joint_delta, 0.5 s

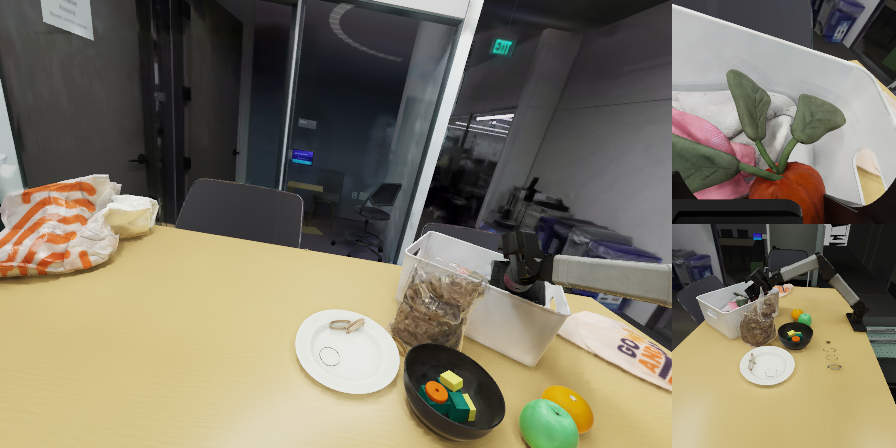R joints 1 137 115 -18 36 8, 600 -86 90, 63 -58 -52, -53 -80 27, 64. Camera 16 508 451, 94 -12 -33, -7 -98 17

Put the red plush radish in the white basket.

R501504513494503501460
